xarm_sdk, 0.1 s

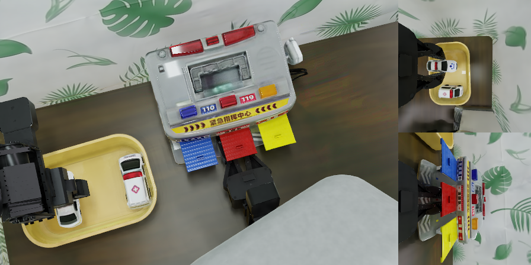R 350 -62 38, 97 -2 -26, -2 -100 0, 8. L 295 256 99, 3 0 -100, -5 -100 0, 39. Camera 165 51 1013, 18 -6 -98, -29 -96 0
right.set_servo_cartesian([350.2, -61.7, 38.2, -179.8, -75.2, -1.1])
right.set_gripper_position(74)
left.set_servo_cartesian([294.8, 256.5, 98.5, 180.0, -1.6, -2.8])
left.set_gripper_position(361)

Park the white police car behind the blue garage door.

right.set_servo_cartesian([325.1, -60.5, 39.9, -179.3, -75.1, -1.5])
right.set_gripper_position(62)
left.set_servo_cartesian([295.9, 257.5, 99.3, 180.1, -1.8, -2.8])
left.set_gripper_position(257)
